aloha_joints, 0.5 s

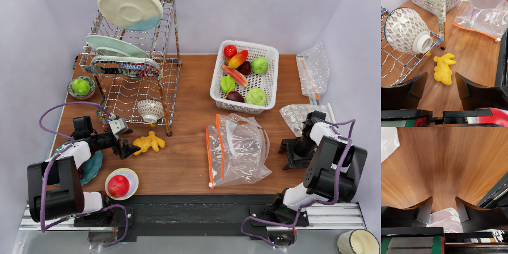R joints -23 87 44 -47 2 65, 207 -363 21, -1 -3 -100, -100 -4 1, 64. L joints 13 77 27 -6 65 54, 270 220 77, 43 -83 -36, -89 -46 -1, 76. Camera -171 13 954, 49 -1 -87, 0 -100 1
[0.223, 1.339, 0.468, -0.108, 1.127, 0.940, 0.89, -0.399, 1.516, 0.771, -0.821, 0.030, 1.138, 0.75]

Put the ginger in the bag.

[0.239, 1.359, 0.489, -0.180, 1.168, 1.006, 0.90, -0.399, 1.516, 0.771, -0.821, 0.030, 1.138, 0.75]
